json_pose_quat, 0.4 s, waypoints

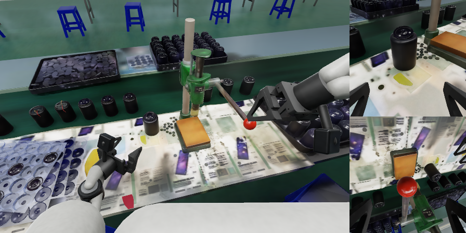R 348 -154 291, 27 41 -87, -30 89 33, 89. L 419 219 81, 87 -46 -19, -47 -88 0, 89. Base. Camera 65 60 583, 70 0 -72, 0 -100 0
{"right": {"position": [0.348, -0.154, 0.291], "rotation": [0.164, -0.122, 0.959, 0.194], "gripper": 0.089}, "left": {"position": [0.419, 0.219, 0.081], "rotation": [0.153, 0.747, -0.188, 0.619], "gripper": 0.089}, "base": [0.000, 0.000, 0.000]}

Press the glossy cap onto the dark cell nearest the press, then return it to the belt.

{"right": {"position": [0.351, -0.157, 0.292], "gripper": 0.090}, "left": {"position": [0.419, 0.220, 0.080], "rotation": [0.152, 0.748, -0.188, 0.619], "gripper": 0.090}}
